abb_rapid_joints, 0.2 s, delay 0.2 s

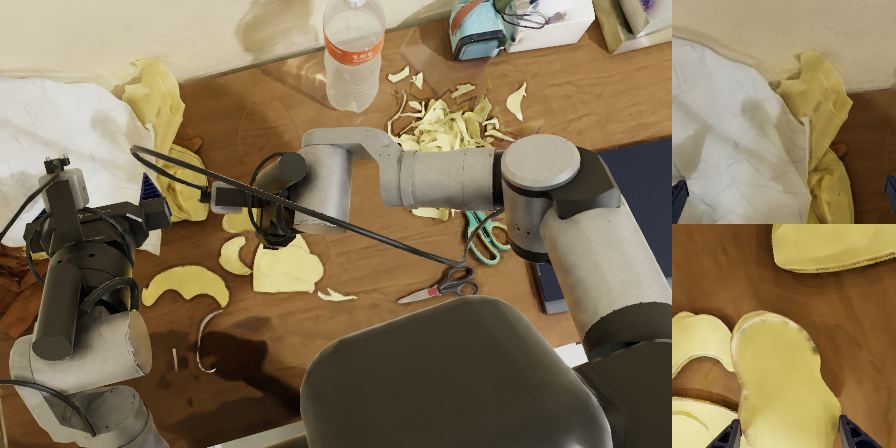R joints -64 -22 75 -72 -60 49 -93, 388 58 54, 16 41 -90, 93 -36 0, 51. L joints -8 8 8 -137 15 83 93, 439 226 278, 80 -11 -59, -14 -99 0, 103. Camera 141 19 1183, 17 -6 -98, -33 -94 0
T_ROB_R: MoveAbsJ [-63.7,-22.0,75.0,-71.6,-60.0,48.8,-92.8], vmax, fine, tool0;
T_ROB_R: g_MoveTo 51.4;
T_ROB_L: MoveAbsJ [-7.6,8.4,8.3,-136.6,14.9,83.3,93.2], vmax, fine, tool0;
T_ROB_L: g_MoveTo 103.4;

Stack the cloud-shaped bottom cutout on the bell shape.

T_ROB_R: MoveAbsJ [-55.2,-28.5,77.0,-93.9,-38.8,55.7,-63.7], vmax, fine, tool0;
T_ROB_R: g_MoveTo 10.8;
